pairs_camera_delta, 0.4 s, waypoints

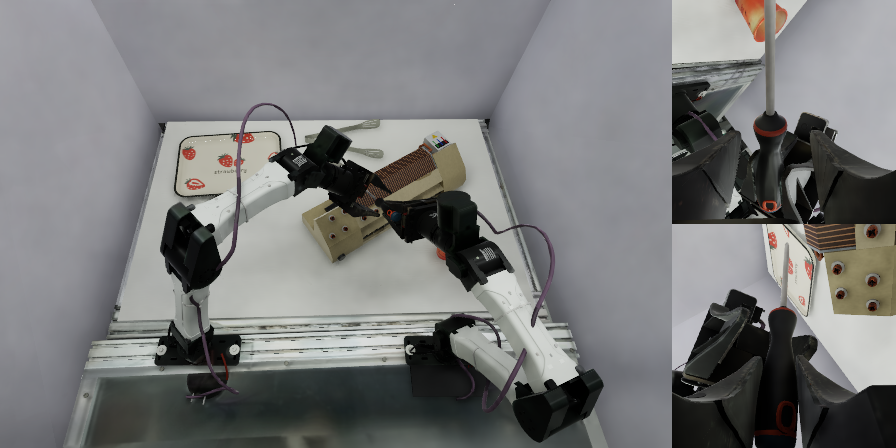R 123 -34 836, -41 -42 81, 0 89 46, 26. L 102 -54 862, 72 24 65, 45 -87 -18, 50. Camera 958, 3 -50 -86

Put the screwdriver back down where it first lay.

R: rotation rx=+0.0 ry=+0.2 rz=-0.2 grip=-26 | L: position x=+1 y=+5 z=+3 rotation rx=-0.3 ry=+0.1 rz=-0.1 grip=-14
